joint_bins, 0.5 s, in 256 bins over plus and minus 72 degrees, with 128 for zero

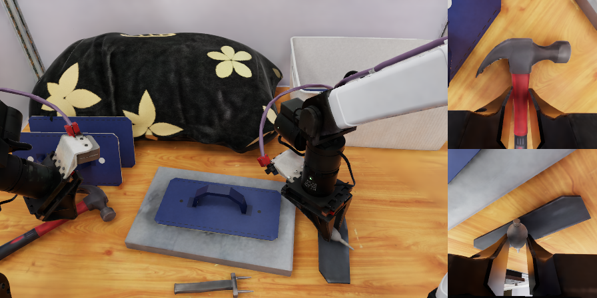R joints 30 100 57 -49 2 -16, 216 -195 22, -3 -4 -100, 72 -70 0, 23. L joints 11 72 31 -26 28 56, 242 294 37, 41 -41 -82, -76 -64 -7, 22. Camera -155 -23 549, 75 4 -67, 3 -100 -2

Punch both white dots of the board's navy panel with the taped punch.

128 128 128 128 128 128 0 128 128 128 128 128 128 0
